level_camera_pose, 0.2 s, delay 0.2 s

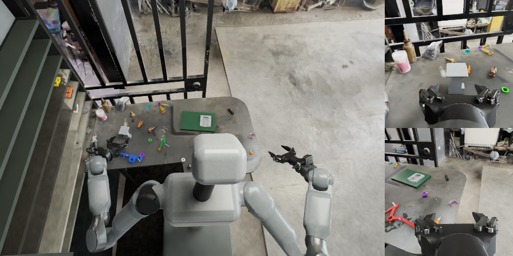R 476 1111 485, -34 59 73, 91 1 41, 89. L -454 1205 605, 16 50 85, 98 0 -19, 89. Camera 1283, 0 87 49, 100 0 0
R619778371466559573591501541089 L387801401516550585598500481089

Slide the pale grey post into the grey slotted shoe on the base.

L387804406514550586599501483048
